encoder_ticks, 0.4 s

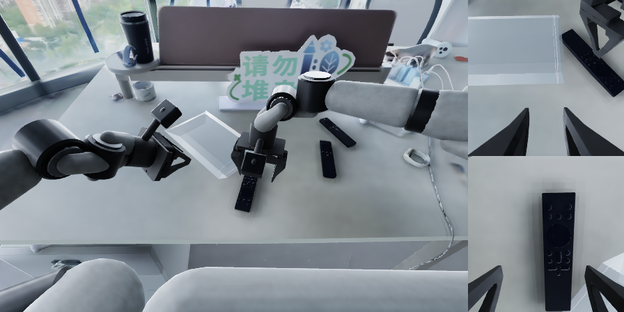R joints -60 33 -65 -99 -17 -20 -85, 429 -4 76, -17 4 -98, 27 96 -1, 75. L joints 44 87 67 -149 84 41 -17, 427 171 130, 52 -57 -64, -74 -67 0, 30. Torso joints 520. Base. Camera 62 59 506, 70 -1 -71, 1 -100 2
1366,2423,1306,920,1849,1819,1083,75,2552,3042,2806,353,3009,2515,1852,30,520,0,0,2048

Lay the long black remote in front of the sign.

1366,2423,1306,920,1849,1819,1082,75,2552,3042,2806,353,3009,2515,1852,30,520,17,9,2048
